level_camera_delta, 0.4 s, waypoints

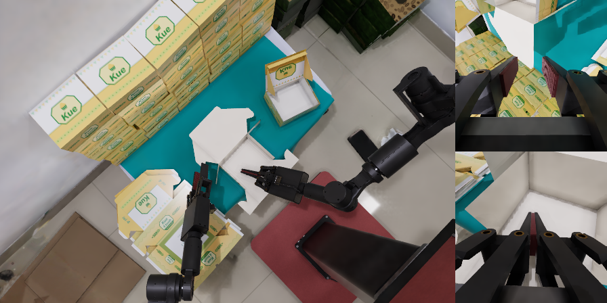R 66 1184 81, -73 64 26, 35 1 94, 0. L -79 1066 73, 3 60 80, -48 71 -51, 38. Camera 1204, 0 99 13, 100 0 0

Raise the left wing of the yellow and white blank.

R502497500500500499500 L471498483500500501502
